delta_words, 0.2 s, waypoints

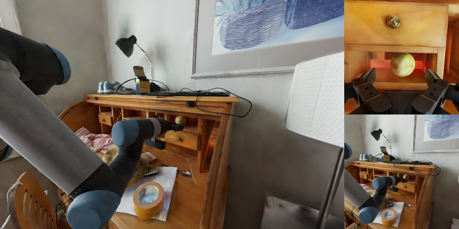R 11 154 538, 53 14 84, -85 0 53, 85. Camera 436, 0 19 98, 100 -1 0

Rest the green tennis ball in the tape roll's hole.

R right 9 down 2 away 20 tipaway 0 close 1
